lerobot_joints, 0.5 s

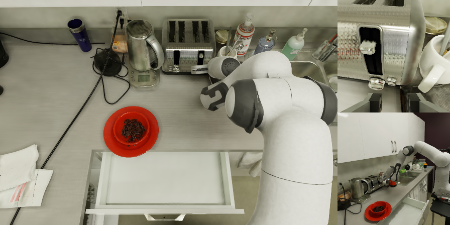R joints -4 60 0 -94 -28 194 64, 746 21 313, 62 8 -78, 13 -99 0, 28. Camera 90 212 1141, 45 1 -89, 0 -100 -1
{"j1.pos": -3.7, "j2.pos": 60.1, "j3.pos": 0.4, "j4.pos": -94.0, "j5.pos": -28.0, "j6.pos": 193.9, "j7.pos": 63.5, "grip.pos": 35}

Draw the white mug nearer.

{"j1.pos": -12.7, "j2.pos": 59.6, "j3.pos": 7.0, "j4.pos": -93.2, "j5.pos": -31.4, "j6.pos": 187.3, "j7.pos": 60.4, "grip.pos": 51}
